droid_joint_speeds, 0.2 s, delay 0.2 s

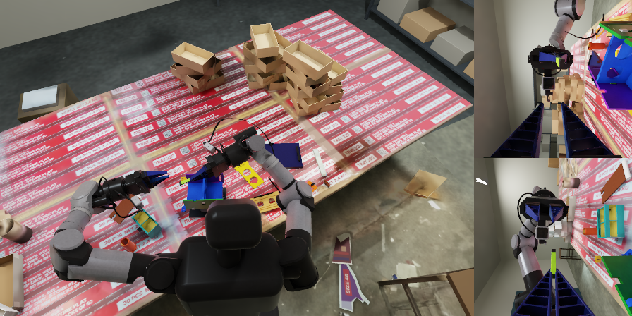R joints -75 -29 27 -73 -131 77 -64, 338 129 280, -35 93 -12, 10 -9 -99, 6. L joints 60 112 46 -95 28 -77 115, 358 232 288, 20 -98 2, -2 -2 -100, 26. Camera -200 -37 1220, 55 -1 -83, -6 -100 -3

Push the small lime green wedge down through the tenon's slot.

[0.00, 0.00, 0.00, 0.00, 0.00, 0.00, 0.00, 1.00, 0.08, -0.01, -0.11, -0.16, 0.09, -0.10, 0.42, 0.75]
